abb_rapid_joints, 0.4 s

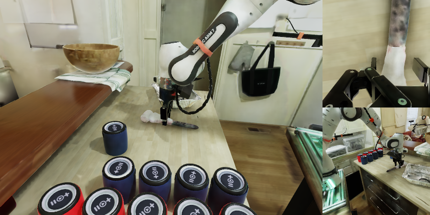R joints -6 41 4 -103 -4 143 -10, 649 -20 17, -2 0 -100, -19 98 0, 56. Camera 372 624 440, 38 -80 -45, -89 -45 4
MoveAbsJ [-5.7,40.7,4.0,-102.6,-4.3,142.9,-10.5], vmax, fine, tool0;
g_MoveTo 56.1;

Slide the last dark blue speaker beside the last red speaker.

MoveAbsJ [-6.0,33.7,4.4,-103.2,-3.5,136.8,-10.3], vmax, fine, tool0;
g_MoveTo 52.1;
